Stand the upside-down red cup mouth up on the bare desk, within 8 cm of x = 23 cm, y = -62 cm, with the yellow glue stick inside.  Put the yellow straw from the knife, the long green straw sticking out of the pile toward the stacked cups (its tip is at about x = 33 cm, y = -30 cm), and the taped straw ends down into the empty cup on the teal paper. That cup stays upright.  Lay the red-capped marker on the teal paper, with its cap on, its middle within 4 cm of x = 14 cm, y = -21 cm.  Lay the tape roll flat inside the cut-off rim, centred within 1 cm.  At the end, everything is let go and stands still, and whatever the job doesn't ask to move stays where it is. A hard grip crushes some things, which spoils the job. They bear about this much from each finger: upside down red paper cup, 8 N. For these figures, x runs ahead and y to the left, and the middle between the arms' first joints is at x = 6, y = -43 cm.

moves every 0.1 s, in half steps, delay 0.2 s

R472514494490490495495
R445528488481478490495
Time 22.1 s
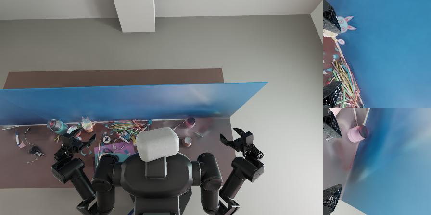C568 R601789324468559574592501539093e569768215 L379787324528557577593503464093e415770215

R411542483471464484495
R393554478464458477495e592438479
R380556475464454473495e610434501
R378558470464450471495
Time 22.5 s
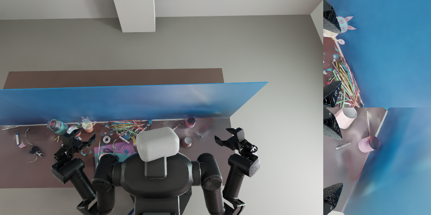C568 R583798321463578550580500560086e583760215 L379787324528557577593503464093e415770215

R376558472468450469495
R376556472470450468495
R376554472475450466495
R385552477482446469500
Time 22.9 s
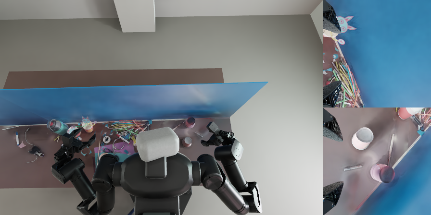C568 R563809316471593522561501579081e601752228 L379787324528557577593503464093e415770215

R427532484486466473500e465568636
R443532486490470475500e444576604
R451530482492478479500e448564574
R456522479493482485500e461544557
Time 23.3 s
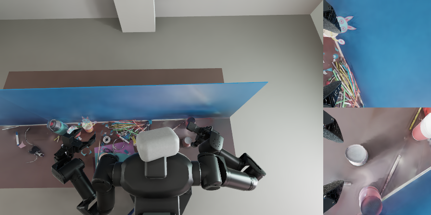C568 R551815315479597510544500590078e609753253 L379787324528557577593503464093e415770215

R467514483497486490500e475526538
R485508493498494496500
hold
hold
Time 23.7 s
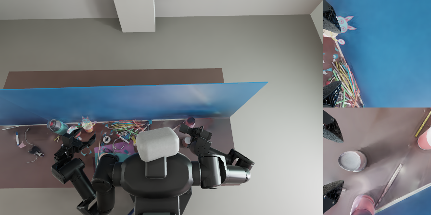C568 R545818312485599505537500593078e604759259 L379787324528557577593503464093e415770215

hold
R496516504502500504500
R489530507503502508500
R490544501503504508500
R492556501501504508500
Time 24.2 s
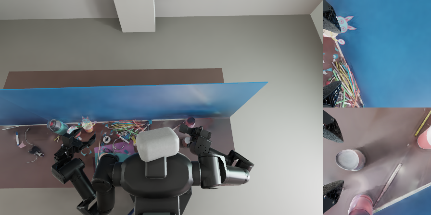C568 R544821314482598507536500593078e602761255 L379787324528557577593503464093e415770215

R498558498500504506500
R504554498
R504540496498502500495
R502528496498500500495e480512478
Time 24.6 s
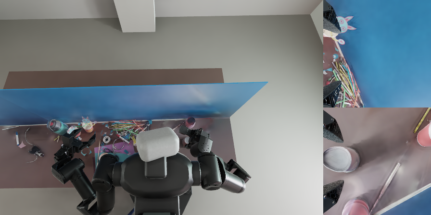C568 R543832315478597509538500593078e597765245 L379787324528557577593503464093e415770215

R502514500500500500495e485508485
R502506494498502500495
R502500498500500500495
R500500500500500500495
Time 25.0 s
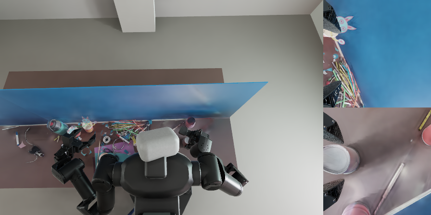C568 R543835314478597508538501592072e594767242 L379787324528557577593503464093e415770215

R500500500500500498495
R500500500500500498495
R500500500500500500495
R500500500500500500495
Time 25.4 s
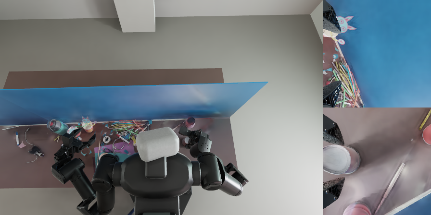C568 R543835314479597508538500592065e594767242 L379787324528557577593503464093e415770215

R502500500500500500495
R500500500500500500495
hold
hold
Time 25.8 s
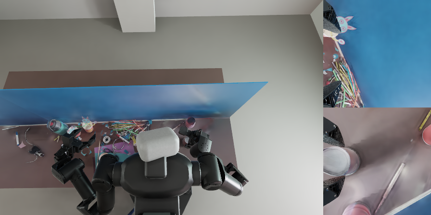C568 R543835314479597508538501592061e594766242 L379787324528557577593503464093e415770215

R500484498502500502500
R498468498502498506500
R491458489506496521500
R489456485514494531500
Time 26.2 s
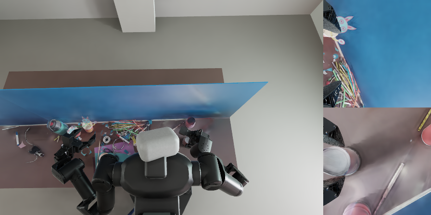C568 R542831314474596509536501593061e594764235 L379787324528557577593503464093e415770215

R494466473517496543500
R496478470518494552500
R509494465514496553500
R509500465514498553500
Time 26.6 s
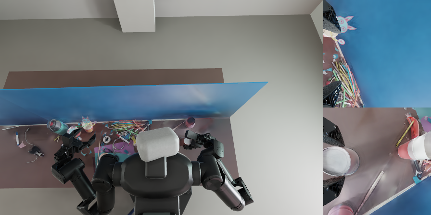C568 R536824310445582517528499596060e592759220 L379787324528557577593503464093e415770215

R504508468512496553500
R496512468510494555500
R494518471510494557500
R488524471512492557500
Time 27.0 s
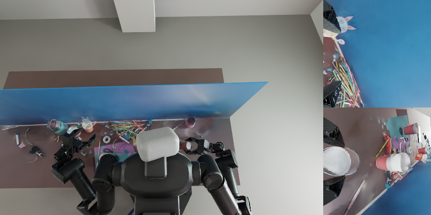C568 R534823303416550520523500597060e586758213 L379787324528557577593503464093e415770215

R490534479508494549500
R487540487505494542500
R494542496502496524500
R500544502500500506500
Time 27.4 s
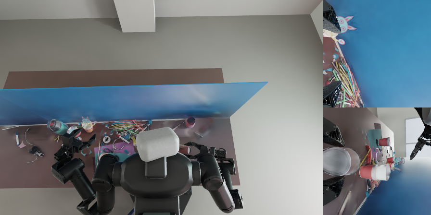C568 R532829296402513516516500599060e581768225 L379787324528557577593503464093e415770215

R512536503499502490500e523498520
R516532501498500480500e538480497
R517524489496496478500
R511516493497500482500
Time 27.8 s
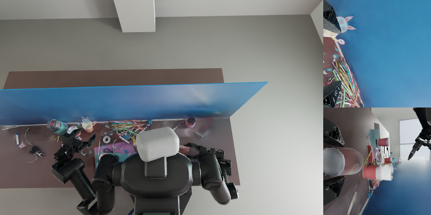C568 R534836297403519516516500599061e581771230 L379787324528557577593503464093e415770215

R508510495499500490500
R504502496
hold
hold
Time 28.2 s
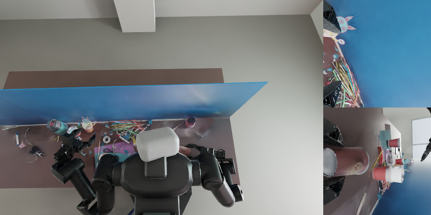C568 R535838296405527515516500599060e584768228 L379787324528557577593503464093e415770215

hold
R502498500500500500514
R502498500500500500514
R500500500497500484511
R500502500494500467500
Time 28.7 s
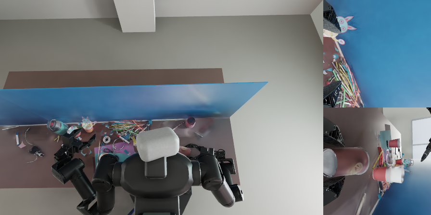C568 R535839296406530515516500599071e586766225 L379787324528557577593503464093e415770215

R500494498494498453500
R496494496492498443500
R494488496495498439500
R492488497493498439500
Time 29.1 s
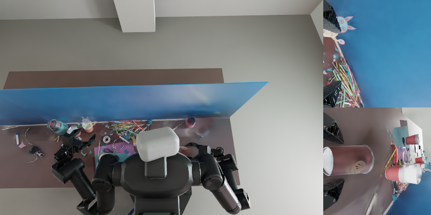C568 R536841296424563512517502599073e589758217 L379787324528557577593503464093e415770215

R490486499493498441500
R486486501494496443500
R482488501492496445500
R480488504492496445500e479568569
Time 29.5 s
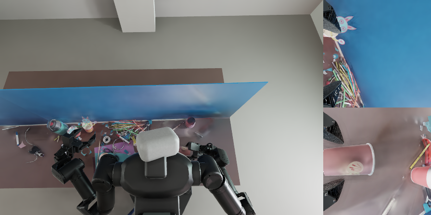C568 R539841295462592506518501598073e589758216 L379787324528557577593503464093e415770215

R473488506495496458495e464572573
R474494504497498464495
R478500504497496482495
R484502503498496498495
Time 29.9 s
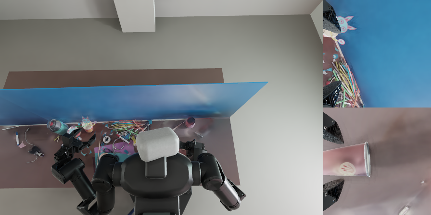C568 R538840296492600501517500599069e585766225 L379787324528557577593503464093e415770215

R498500504500500500495
R500500500500500500495
R500500500500500500495
R500500500502500500495
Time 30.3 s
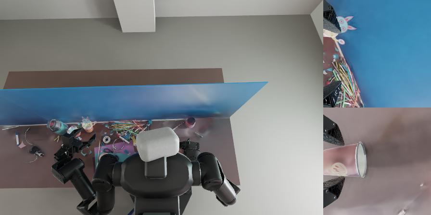C568 R537840296493600500516501599064e583769228 L379787324528557577593503464093e415770215

R500500500502500500495
hold
hold
R498492498501500510500
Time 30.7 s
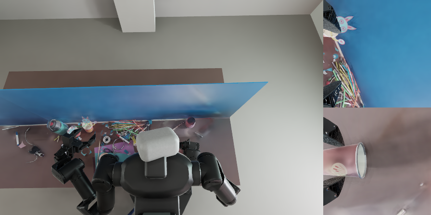C568 R537840296493600501516500599061e584768228 L379787324528557577593503464093e415770215

R496482500502500520500
R504476504506500531500
R506474504509502541500
R514476503510504547500
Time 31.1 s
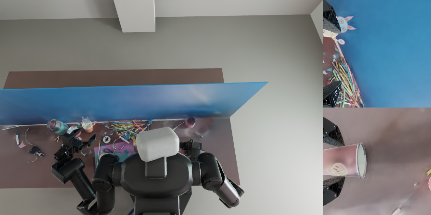C568 R534837296472596503515501599061e589761222 L379787324528557577593503464093e415770215

R518480503510504549500
R528490502508504549500
R526498502506506551500
R524504504506506551500
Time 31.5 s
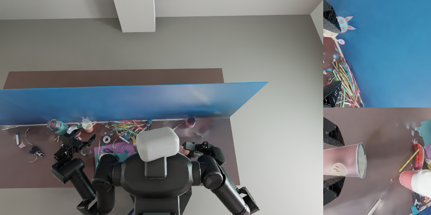C568 R532831296436577509514500599061e594752214 L379787324528557577593503464093e415770215

R520506504508504551500
R516508505508504551500
R510510505506504553500
R504514506506504553500
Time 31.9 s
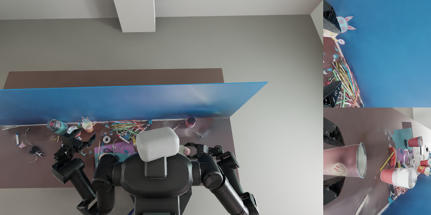C568 R534830296414549513515499599061e592755217 L379787324528557577593503464093e415770215

R503516508506504551500
R501518508505502542500
R499522512506502533500
R497518512503502518500
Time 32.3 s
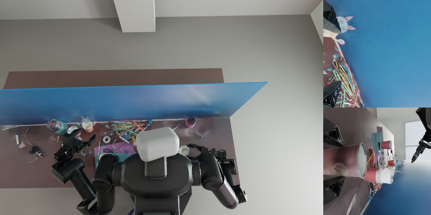C568 R535832295402511515515500599061e585769230 L379787324528557577593503464093e415770215

R497514512500502506500e497512540
R502506506e510500521
R500504498
hold
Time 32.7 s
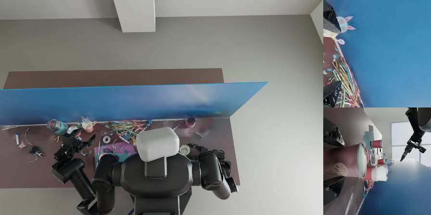C568 R535834296401505516516500599061e581774238 L379787324528557577593503464093e415770215

hold
R500502500500500500517
R500500500500500500517
R522498498500502498513
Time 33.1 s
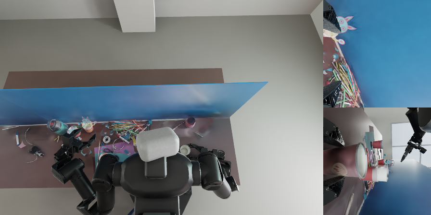C568 R534834296401505515516500599063e582773239 L379787324528557577593503464093e415770215

R542496495500502496505
R573486490499504488500e563460489
R589474485497506484500e584438472
R596454471492508477500
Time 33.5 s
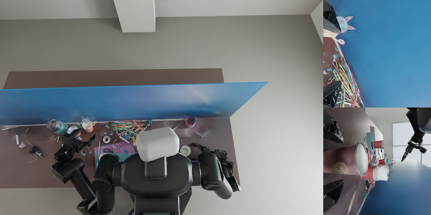C568 R543832297402509519519499598077e588768236 L379787324528557577593503464093e415770215

R596438475492514475500
R584440472494510475500
R568450477494510479500
R535472483495506490500
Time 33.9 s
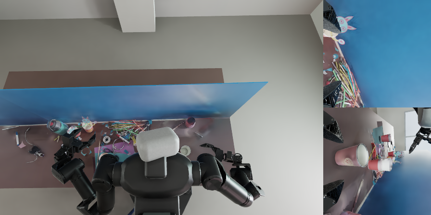C568 R564820293408528527528499596077e605749227 L379787324528557577593503464093e415770215

R509492489e501488486
Re493506491
hold
hold
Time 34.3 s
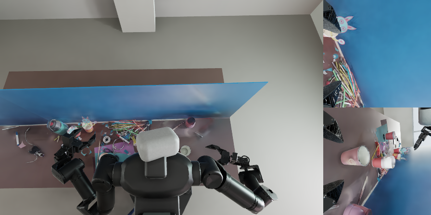C568 R566818291409531528530500595077e609741224 L379787324528557577593503464093e415769214

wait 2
L514506497496512504493
L529514494490526505493
L543526491483540509486
L551532488481548513486e423454486
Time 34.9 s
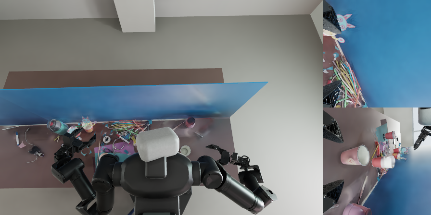C568 R566818291409531528530500595077e609741224 L382787324534560573590503456088e411767214

L557536486481552515486e420450492
L560540483481554515486
L559544485483552517486
L559546485483552519486
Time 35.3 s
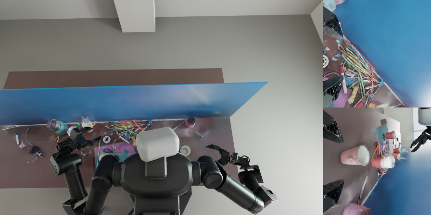C568 R566818291409531528530500595077e609741224 L394795321550573546564504423069e395759214

L562548483484554519486
L561548485488556521486e429452539
L560552483490554521486e430452545
L558554480490554523486
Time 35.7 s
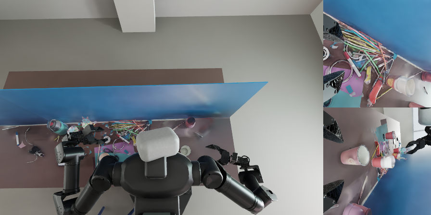C568 R566818291409531528530500595077e609741224 L405803319551583522534504406053e384752220

L560556481492554523486
L561556485496556524486
L564558483498556522486
L564560483500556522489
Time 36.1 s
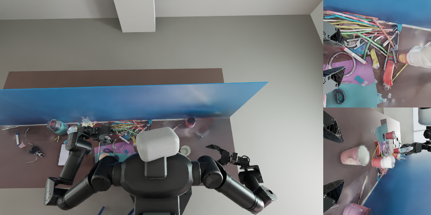C568 R566818291409531528530500595077e609741224 L418816316538593499491503400033e371743235

L562560481502554522493
L558560480504554522500
L549552484505544518500
L543544485503534512500
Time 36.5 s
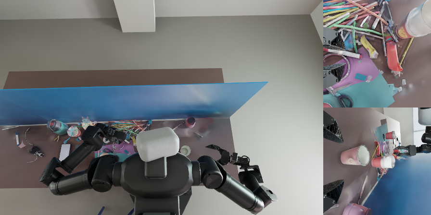C568 R566818291409531528530500595077e609741224 L427826314521597492458502409025e367741248

L527524492500518504500
L512508495
hold
hold
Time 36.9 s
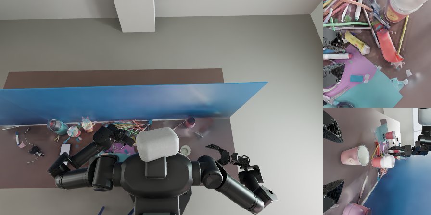C568 R566818291409531528530500595077e609741224 L433832313515598491445500416024e370747254

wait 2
L500518500
L500536500500498500500
L500550500
L502556500
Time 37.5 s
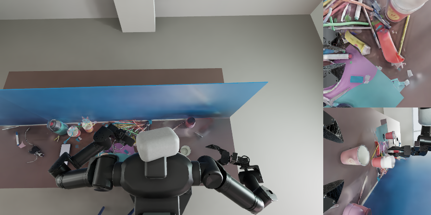C568 R566818291409531528530500595077e609741224 L432836313515598491446500416024e371749254

L500544500
L500530498
L500514500500498500493
L502504500500498500493
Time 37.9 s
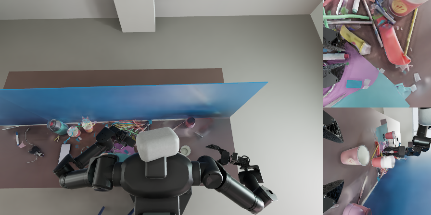C568 R566818291409531528530500595077e609741224 L432844313515598490446500416024e373752254

L500502500500500500486
L500502500500500500487
L500502500500500500489
L500504500502500500492
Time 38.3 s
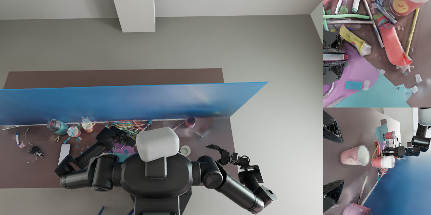C568 R566818291409531528530500595077e609741224 L433844313515598490446500416012e373753253

L500504500500500500495
L500488498500500500495
L500472498
L506450480
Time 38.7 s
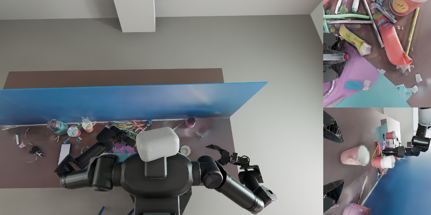C568 R566818291409531528530500595077e609741224 L433844312515598490446500416011e373752253

L509440463
L522448423500506500490
L528460398500508500490
L536480378500508498490
